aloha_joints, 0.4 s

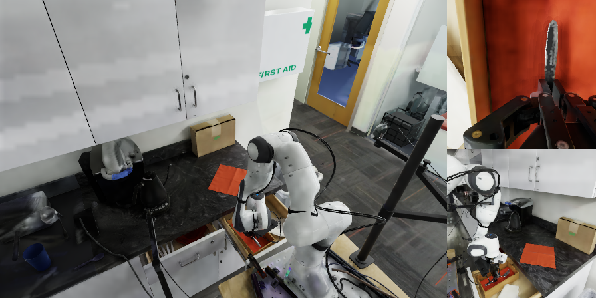R joints -5 50 11 -147 26 200 -29, 342 9 83, 1 -1 -100, -11 99 -1, 10. Camera -352 551 1360, 71 -36 -61, -46 -89 0
[-0.085, 0.880, 0.191, -2.559, 0.450, 3.488, -0.508, 0.11]

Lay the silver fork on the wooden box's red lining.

[-0.109, 0.921, 0.187, -2.533, 0.406, 3.499, -0.509, 0.00]
